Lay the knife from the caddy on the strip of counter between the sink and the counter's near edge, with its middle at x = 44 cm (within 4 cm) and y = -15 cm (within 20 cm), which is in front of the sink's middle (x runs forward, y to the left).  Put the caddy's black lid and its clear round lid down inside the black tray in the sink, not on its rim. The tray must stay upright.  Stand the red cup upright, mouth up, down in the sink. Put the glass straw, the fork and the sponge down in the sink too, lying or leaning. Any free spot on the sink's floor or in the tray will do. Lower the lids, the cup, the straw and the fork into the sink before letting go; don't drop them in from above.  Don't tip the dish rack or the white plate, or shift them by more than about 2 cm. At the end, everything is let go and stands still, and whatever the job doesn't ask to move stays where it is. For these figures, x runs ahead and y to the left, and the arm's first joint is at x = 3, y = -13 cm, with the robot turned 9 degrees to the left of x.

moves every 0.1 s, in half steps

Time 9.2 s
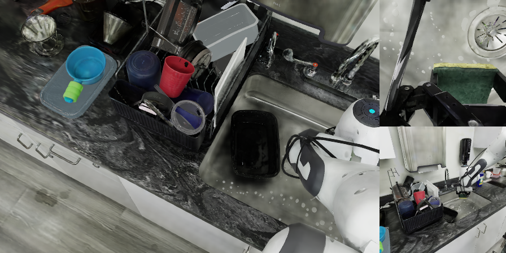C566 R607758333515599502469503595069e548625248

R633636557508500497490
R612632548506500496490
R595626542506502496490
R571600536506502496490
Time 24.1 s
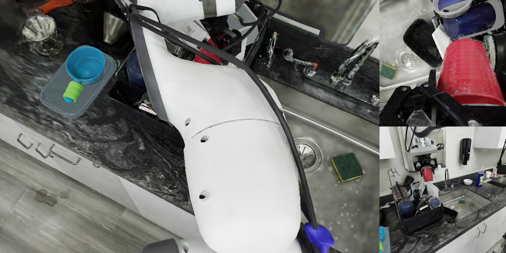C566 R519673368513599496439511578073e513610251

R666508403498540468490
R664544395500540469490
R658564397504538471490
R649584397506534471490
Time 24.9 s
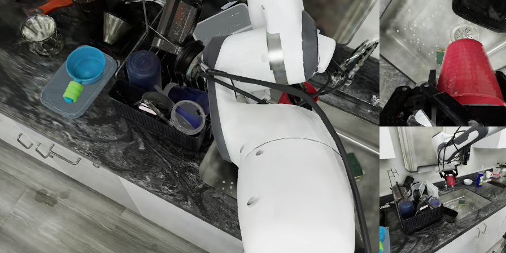C566 R565697346534593486477522595073e521603242

R614616408512528477490
R607620413514526478490
R603626422513526480490
R596636430514526480490
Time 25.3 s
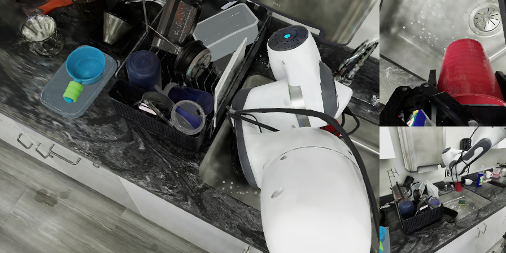C566 R583717335542589484495520598073e525604242

R595642436516526481490
R592648444516526481490
R587652448516526481490
R579654455518528482490
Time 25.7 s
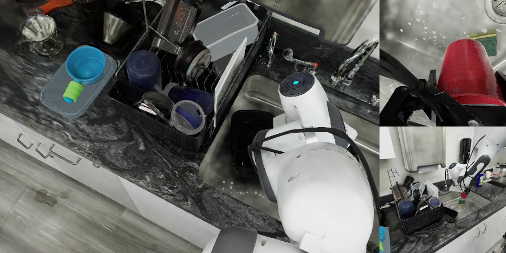C566 R597740325548586482512514598073e530613249

R574656461521528481490
R563640474520526483490
R555626485518524482490
R538586501514516485490
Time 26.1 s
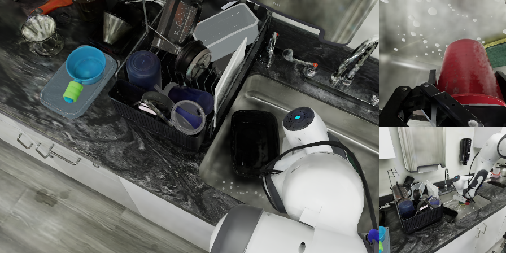C566 R606763318551584481528506596073e534625257

R526552511511510488490
R514518516509502491490
R511496517507498495490
R509486513506496496490
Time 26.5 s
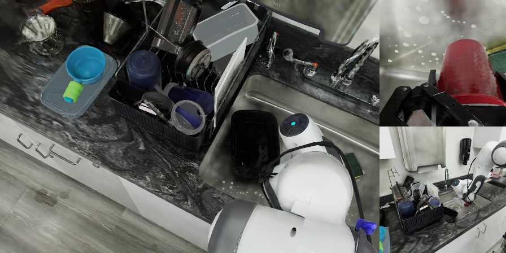C566 R607769319552583480532502595073e534631260

R507484508505496498490
R507486504
R505488503
R503490499
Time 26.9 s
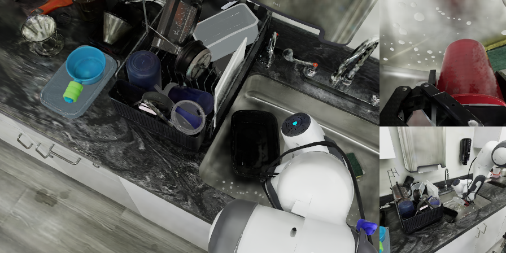C566 R609768320553583482531501595073e534631260

R499492497
R494494495
R492494494
R493494492
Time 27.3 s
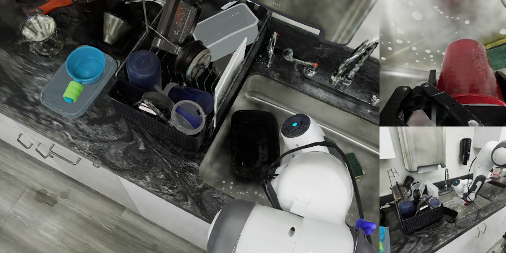C566 R609768320554583483530500595073e533631260

R496494494
R498494495
R499496497
hold
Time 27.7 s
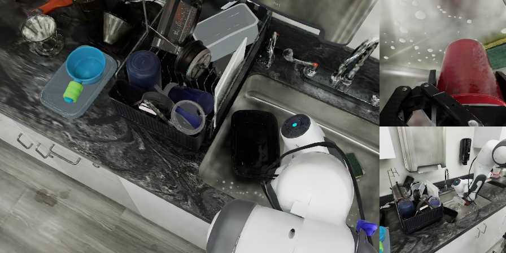C566 R608767320553583483530500595073e533630260

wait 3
R501506503
R502508501
R503522499
R503534499
R503548499
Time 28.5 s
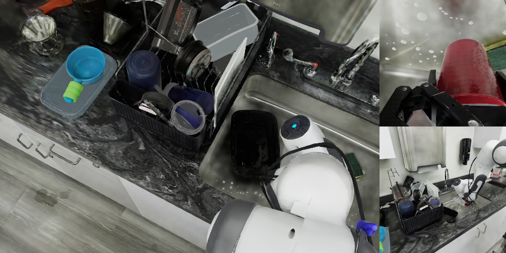C566 R608768319553583483530500595073e533630260

R504560500
R507562504
R512558508
R513548514
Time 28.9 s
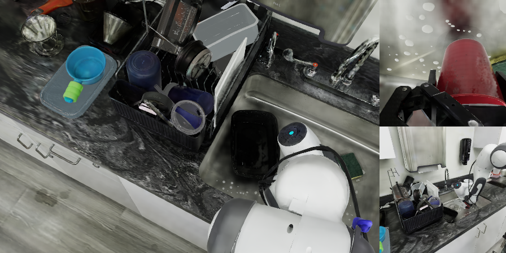C566 R607775317552584483530501595073e534634261

R516540517
R515530519
R514524516
R514520516
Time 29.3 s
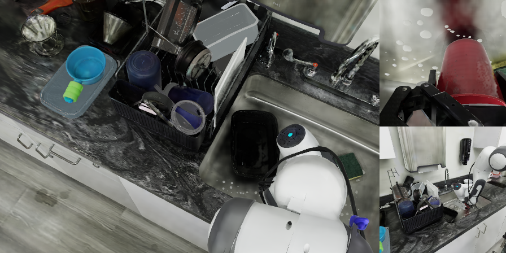C566 R607778317552583483530501595073e534636262

R512518515
R512516515
R512516515
R512514513499500497514
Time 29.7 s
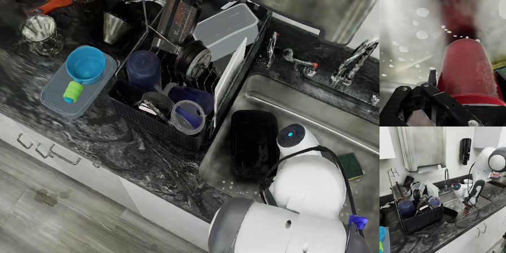C566 R608779318553583483530500595073e534637263

R507512508499500497512
R504506505499500497512
R502502501498502499506
hold
